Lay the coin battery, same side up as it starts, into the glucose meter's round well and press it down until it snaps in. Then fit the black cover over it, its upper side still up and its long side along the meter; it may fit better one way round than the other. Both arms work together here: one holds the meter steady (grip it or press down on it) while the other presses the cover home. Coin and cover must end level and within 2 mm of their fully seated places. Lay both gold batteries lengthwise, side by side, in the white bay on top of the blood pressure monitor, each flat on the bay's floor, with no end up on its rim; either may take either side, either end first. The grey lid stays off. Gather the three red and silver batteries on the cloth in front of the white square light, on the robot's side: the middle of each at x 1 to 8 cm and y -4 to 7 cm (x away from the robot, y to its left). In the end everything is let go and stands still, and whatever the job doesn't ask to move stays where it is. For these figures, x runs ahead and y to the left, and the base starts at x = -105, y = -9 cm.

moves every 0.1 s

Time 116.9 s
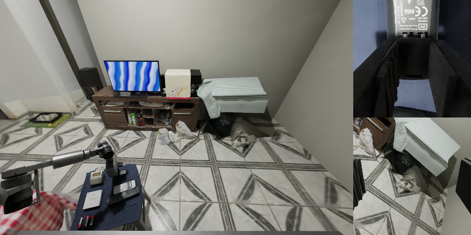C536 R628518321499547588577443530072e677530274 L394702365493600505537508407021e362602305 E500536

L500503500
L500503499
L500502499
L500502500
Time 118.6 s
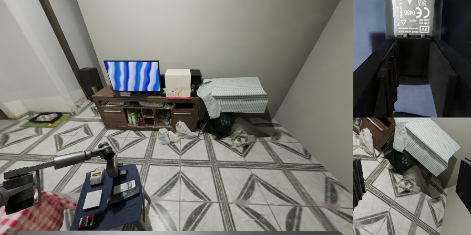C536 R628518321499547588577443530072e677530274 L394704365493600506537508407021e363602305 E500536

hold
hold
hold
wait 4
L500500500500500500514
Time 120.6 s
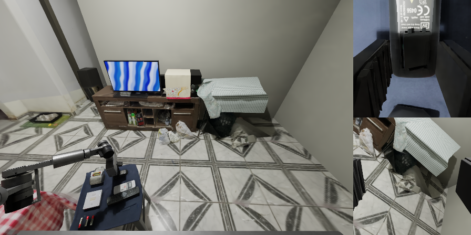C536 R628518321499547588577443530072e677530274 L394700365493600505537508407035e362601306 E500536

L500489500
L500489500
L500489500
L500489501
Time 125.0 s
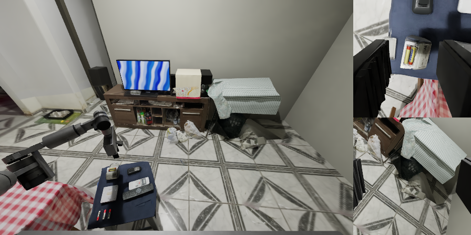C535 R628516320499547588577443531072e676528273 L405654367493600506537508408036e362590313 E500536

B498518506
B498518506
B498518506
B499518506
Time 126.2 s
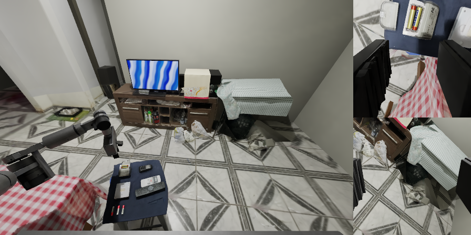C536 R631516319501547588577443529072e678528271 L409653371493600506535508407036e364589318 E500536

B499518506
B499518506
B499519506
B499519505
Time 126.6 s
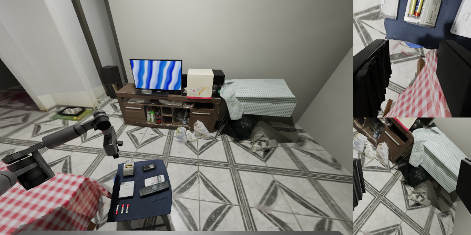C535 R629515319499547588577443530072e677527272 L406652367493600506537508407036e362589313 E500536

B499519506
B499518506
B499518506
B499518506
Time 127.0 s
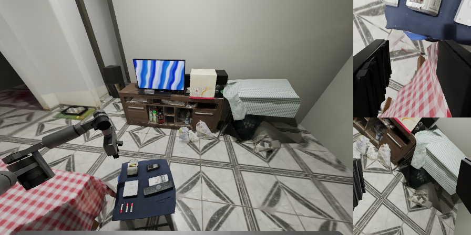C536 R628515319499547588576443531072e677527272 L405652366493600506537508408036e362589311 E500536

B499518506
B499518506
B499518506
B499518506
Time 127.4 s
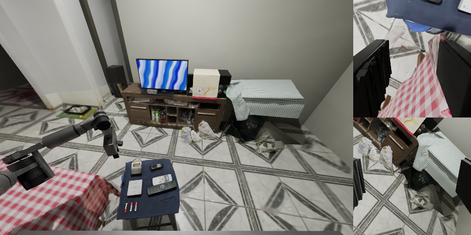C536 R626519321499547588577443530072e675530273 L403656369493600506537508407036e360592315 E500536

B499518506
B499518506
B498518505
B498518505
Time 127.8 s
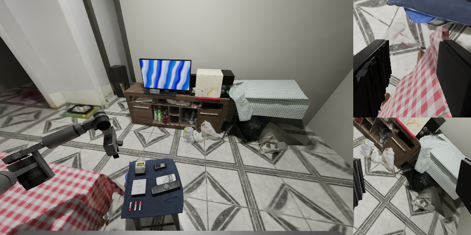C536 R628516318500547588577443530072e676528270 L406653368493600506536508407036e362589315 E500536

B498518506
B498518506
B498518506
B498518506
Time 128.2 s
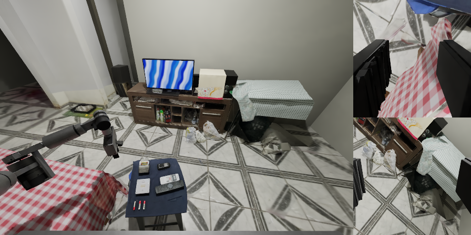C535 R628515318501547588577443529072e675527269 L406652369493600506535508407036e361588316 E500536

B498518506
B498518506
B498519506
B498519506
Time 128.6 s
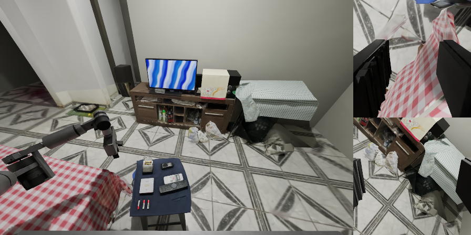C535 R630518322499547588577443531072e679530274 L408656369493600506537508407036e364592315 E500536

B498519506
B498518506
B498518506
B498518506
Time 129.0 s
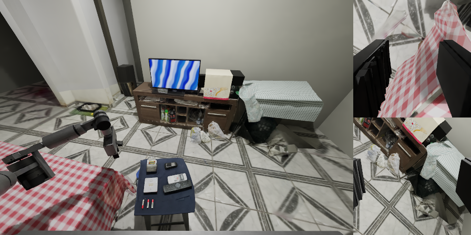C536 R628517320499547588576443531072e676529273 L405654366493600506538508408036e361591312 E500536

B497518506
B497518506
B498513504
B499508502
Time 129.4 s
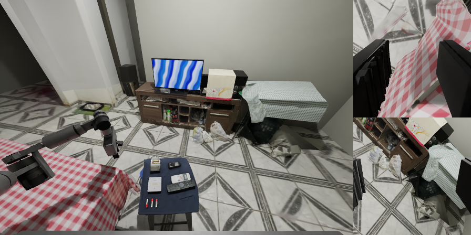C536 R633515316500547588577443530072e681527268 L410652365493600506536508407036e366589311 E500536

hold
hold
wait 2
L501501501500501500500e500500500
L503505504501504501500e503502500
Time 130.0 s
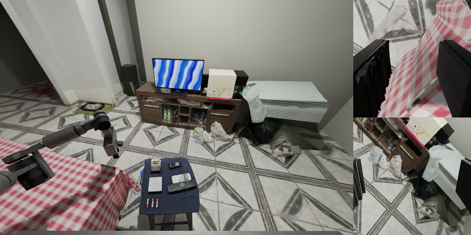C536 R633515316500547588577443530072e681527268 L410653365493600506535508407036e367589311 E500536

L507510508503509501500e506504501
L511514511504513502500e508505501
L515517514504516503500e512506502
L519520516505520504500e514507502
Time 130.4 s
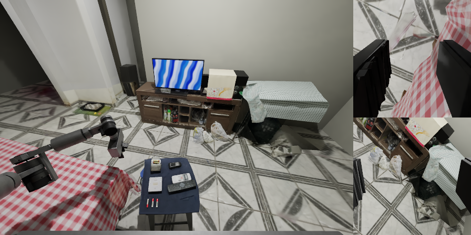C536 R633515316500547588577443530072e681527268 L416659371492599514512515402036e371591312 E500536

L522522517507524505500e516508501
L526523518508527506500e517510501
L530523519508530507500e520510501
L534523518508532509500e522510501
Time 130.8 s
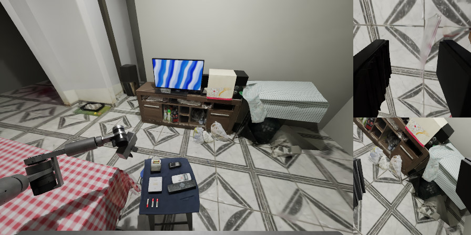C536 R633515316500547588577443530072e681527268 L429669380492595531467527409036e379595312 E500536

L538522516509534510500e523510500
L544520514510537511500e523510499
L547518511510538512500e523509499
L551516506510539512500e523509498
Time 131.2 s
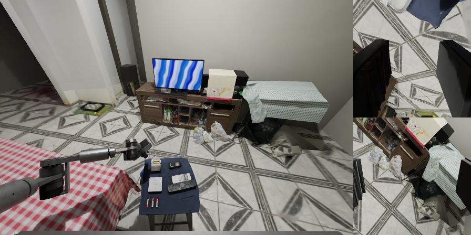C535 R633515316500547588577443530072e681527268 L449677386500588548419529448036e389599312 E500536

L553513502511538513500e523509497
L554512498511538513500e523508496
L554511493511537512500e521507496
L552509490511534512500e520506496
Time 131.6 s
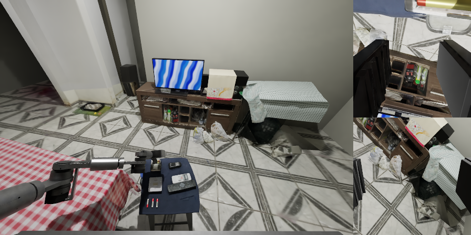C535 R633515316500547588577443530072e681527268 L473682384516579559401515507036e398603310 E500536

L549507486510532511500e519506496
L544506484510528510500e516505495
L537506485509524509500e515504496
L531504486507519507500e512503497
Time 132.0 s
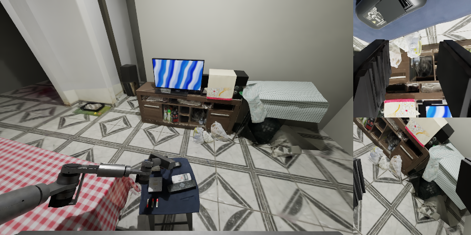C535 R632515316500547588577443530072e681527268 L491684378530574561412497547036e404604308 E500536

L521503489505513505500e508502498
L512502493502508503500e504501499
L504501498501503501500e501501499
hold
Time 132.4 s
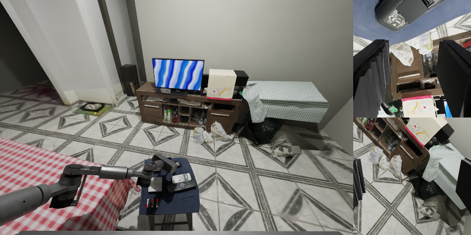C535 R632515316500547588577443530072e681527268 L496684375533572560417491556036e406605308 E500536

hold
hold
hold
R498500503500500502500e500501502
R494499511499499506500e499504508
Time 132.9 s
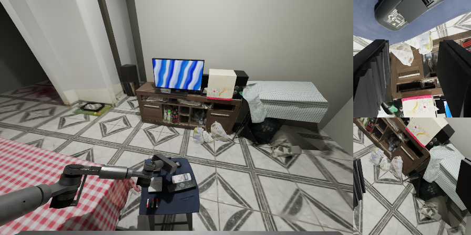C535 R632515317498547588578445530072e680528270 L496684375533572561417491556036e407605308 E500535

R490497522498498512500e499509516
R485497534497497518500e497515523
R481499545495498523500e495520529
R479502556494499528500e492524535
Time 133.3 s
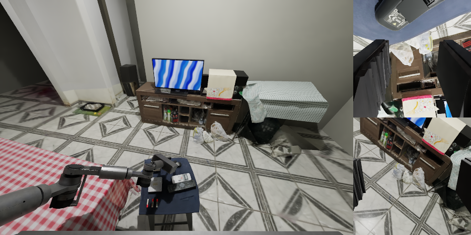C535 R626513331484547587588467534072e679532278 L496684375533572561417491556036e407605308 E500535

R478509567491500531500e489531538
R477516577488503532500e485533541
R475525585487505532500e479537542
R472543592485507531500e473544540
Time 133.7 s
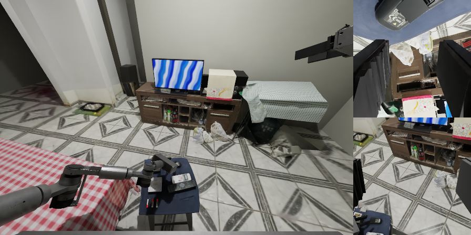C535 R615521370462546580592526529072e671550297 L496684375533572561417491556036e407605308 E500535

R469563595483511530500e468548537
R464582592482513526500e463550532
R458602585481513522500e458551528
R450620574481513518500e453552522
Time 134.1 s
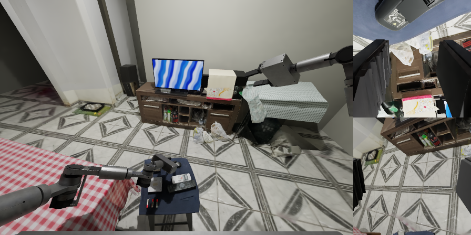C535 R599558410459551576577564499072e654571311 L496684376533572561417491556036e407605308 E500535

R442633557482513513500e450552515
R435640537484511508500e447550508
R429639516486508504500e445547502
R426634497488506501500e446543495
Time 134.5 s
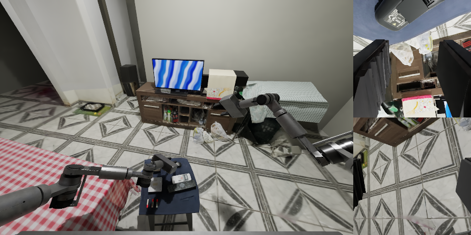C535 R576610426465561571567569474072e635590314 L496684376533572561417491556036e407605308 E500535

R423626480491503499500e447540489
R423615466494500498500e449536484
R425599455497497498500e453531481
R428584449498495498500e456525479
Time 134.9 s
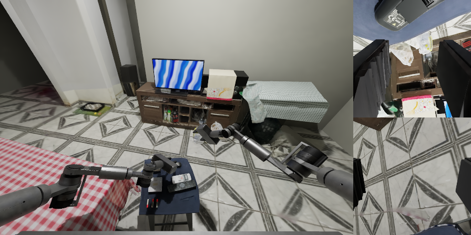C535 R539664411467568565568565467072e611607307 L496684376533572561417491556036e406605308 E500535

R431569446499493498500e459520479
R439555447500492499500e466516480
R446541451500493501500e471513481
R458530459501494500500e477509484
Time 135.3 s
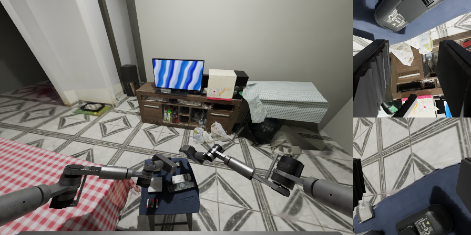C535 R514686391461568562572565474072e597613300 L496684375533572561417491556036e406605308 E500535

R470520469501495500500e484506488
R483511482500497500500e491503493
R494504494e497501498
hold
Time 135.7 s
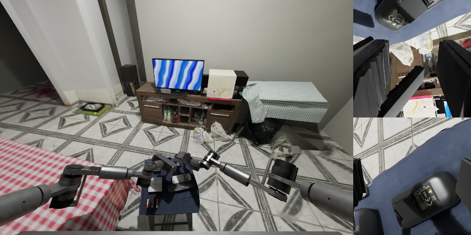C535 R508691384459568561573564477072e593615297 L496684375533572561417491556036e406605308 E500535

hold
hold
hold
R499501499500500500460 L500500500500500500464
R499501500500500500460 L500500500500500500464
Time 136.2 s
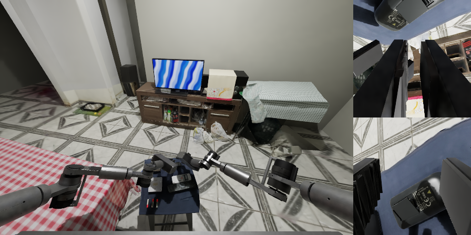C535 R508691384459568561573564477040e593615297 L496684375533572561417491556005e407605308 E500535

R500501500500500500460 L501500500500500500491
R499502500500500500465
R499502500500500500490
hold
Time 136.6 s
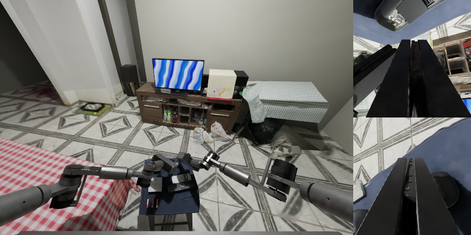C535 R508692384459568561573564477000e592615297 L496685375533572561417491556000e407605308 E500535

R499501500 L500503501
R499502500 L501505503
R499504500 L502506503
R499506500 L502506503
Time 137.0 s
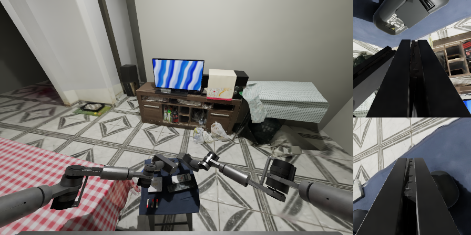C535 R508693384459568561573564477000e591615297 L496687376533572560417491556000e408605307 E500535

R499507501 L502506503
R499507501 L502506503
R499506500 L502506503
R499506500 L502505503
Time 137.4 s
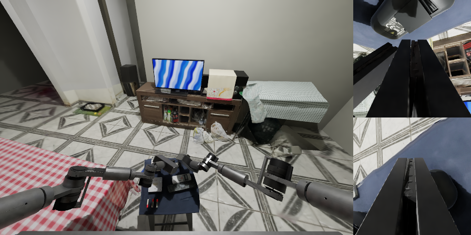C535 R507696384459568561573564477000e589614297 L497690378533572560417492555000e411606307 E500535

R499504501 L501504502
R499503501 L501503502
R500503500 L501504502
R500503500 L502504502
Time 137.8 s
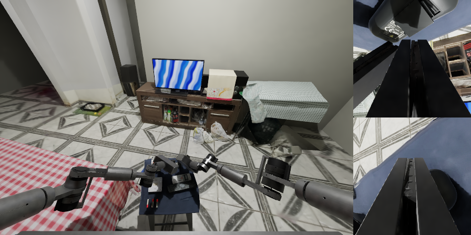C535 R507697384459568561573564477000e587614297 L497691378533572560417492556000e412606306 E500535

R500502500 L501502502
L501501501
R500501500 L501502501e503496504
L501503502e503496504
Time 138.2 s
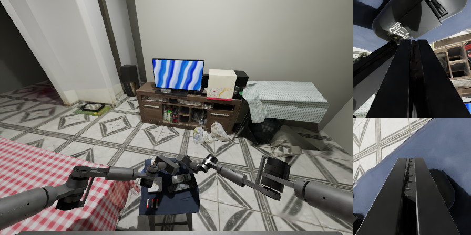C535 R507698384459568561573564477000e587614297 L498692378534572560417492556000e414605306 E500535

L501502502
R500501501 L501502501
L501502501
L501502501
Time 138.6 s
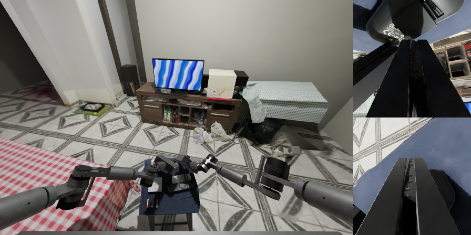C535 R507698384459568561573564477000e586613297 L498693380533572561417491556000e415605306 E500535

L500502501
R500501500 L500502501
L501502501
L501502501
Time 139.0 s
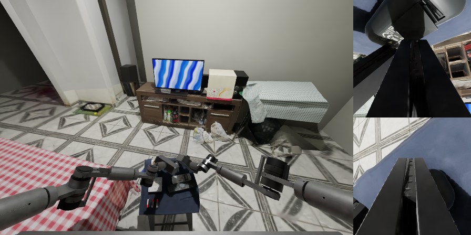C535 R507699384459568561573564477000e586613297 L498694380533572560417491556000e416605306 E500535

R500501500
R500502500 Le500496505
R500502500 Le500495505
R500502500
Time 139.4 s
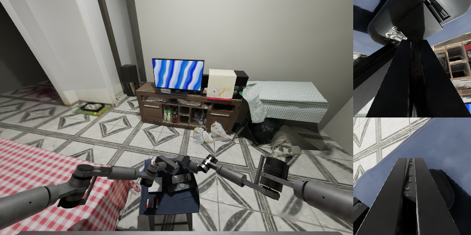C535 R507699385459568561573565477000e586613297 L499694380533572560417491556000e417604307 E500535

R500502500
hold
hold
hold
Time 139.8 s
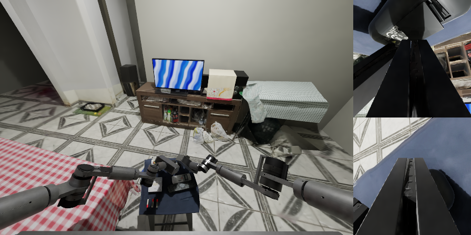C535 R507699385459568561573565477000e585613297 L499694380533572561417491556000e417604307 E500535

hold
hold
hold
L499502501499500499500
L498504501
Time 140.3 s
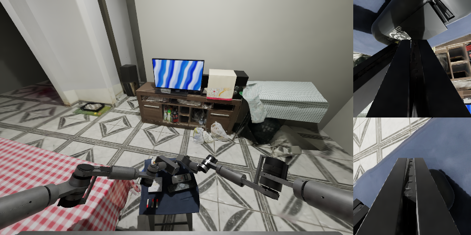C535 R507699385459568561573565477000e585613297 L499695380534573560418493556000e417604307 E500535

L498505501
L498505501
L498504501
L499503500
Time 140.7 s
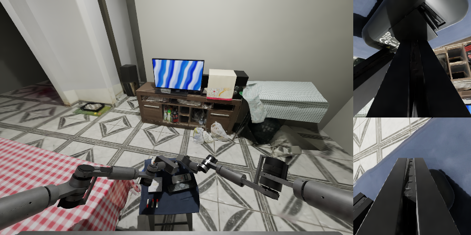C535 R507699385459568561573565477000e585613297 L498696381534572560417493556000e417605306 E500535

L500502500
L500502500
L500502499
L500502500
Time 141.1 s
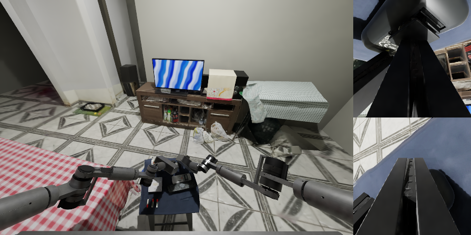C535 R507699385459568561573565477000e585613297 L497697381534573560417493556000e418605306 E500535

L500502500e503497503
L500502500e503496503
L501502500
L500502501
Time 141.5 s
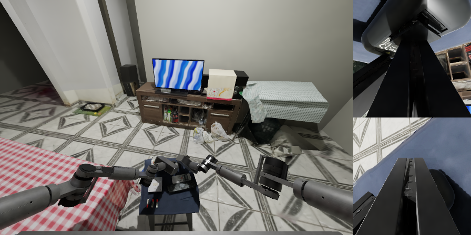C535 R507699385459568561573565477000e585613297 L498698381534572560417492556000e419604307 E500535

L499502501
L499503500
L500503500
L500502500
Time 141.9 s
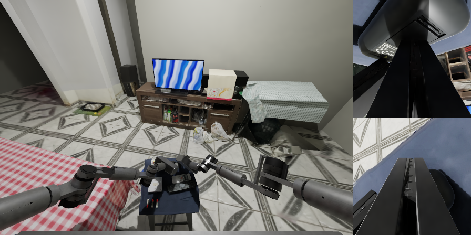C535 R507699385459568561573565477000e585613297 L497699382534572560417492556000e420604306 E500535

L500502500
L500503500
hold
Le501497503
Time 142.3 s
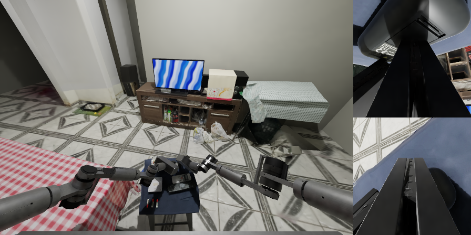C535 R507699385459568561573565477000e585613297 L498699382534572560417492556000e420604306 E500535

L500494500e496494509
L500488501
L500492502
L499494499
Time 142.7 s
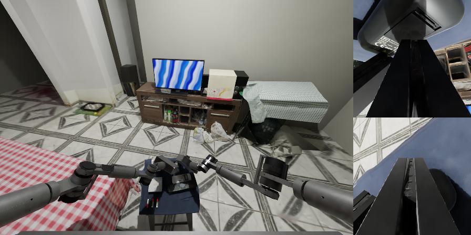C535 R507699385459568561573565477000e585613297 L497697381534573560417492556000e418602309 E500535

L498492495
L497491495
L497492495
L497492495
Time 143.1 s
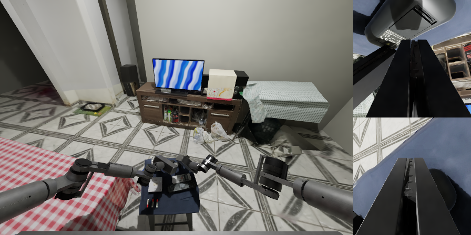C535 R507699385459568561573565477000e585613297 L496693379534573560417493556000e413601311 E500535

L498492495
L499496497
hold
hold
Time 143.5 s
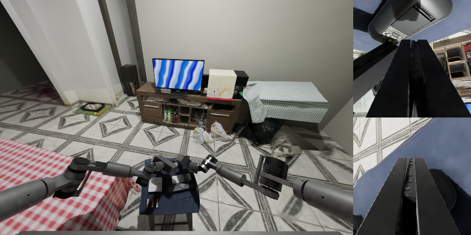C535 R507699385459568561573565477000e585613297 L495692378534573560417493556000e411601312 E500535

hold
R501497499 L498497497
R502493499 L495495495
R505493498 L494494494
R508495497 L494494494
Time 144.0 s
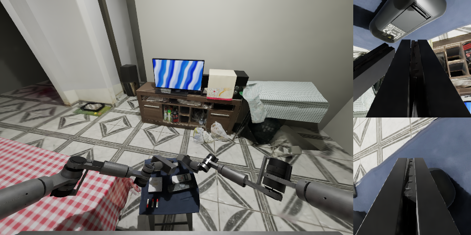C535 R507697384459568561573564477000e588614297 L494689377534572560417492556000e408600313 E500535

R509495497 L494494494
R509495497 L494494494
R509496496 L494495494
R508495496 L494495495
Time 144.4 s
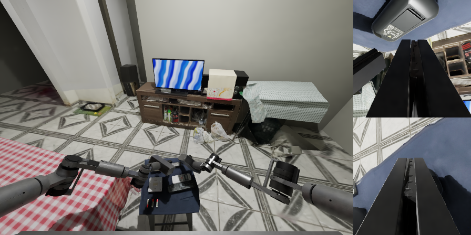C535 R511694382459568561573564477000e595616295 L491686374534572560417493556000e403599313 E500535

R509495496 L494494495500500500540
R508495496 L494494495500500500540
R507495496500500500540 L495495495500500500540
R508496497500500500540 L495495495500500500532
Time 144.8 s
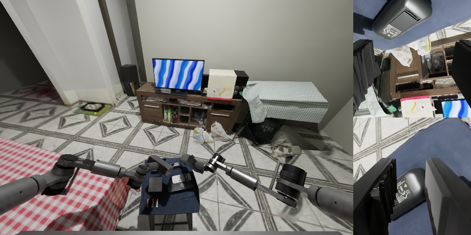C535 R515692380459568561573564478031e600618293 L489684372534572560417492556064e399599314 E500535

R508496497500500501540 L494495495500500500513
R508496497500500500532 L494495495
R505497498500500500513 L497497497
R503499499
